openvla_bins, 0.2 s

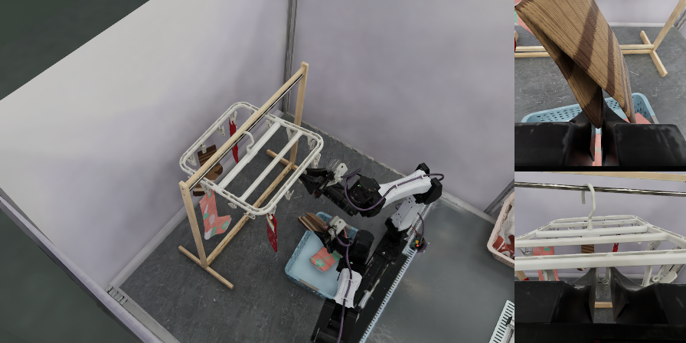R 137 2 1296, -76 -63 16, 64 -67 38, 18. L 213 212 1499, -69 -50 53, 70 -64 31, 3. Camera 1563, 0 -56 -83

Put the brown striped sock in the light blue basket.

129 126 129 128 126 126 0 142 143 135 124 142 117 0
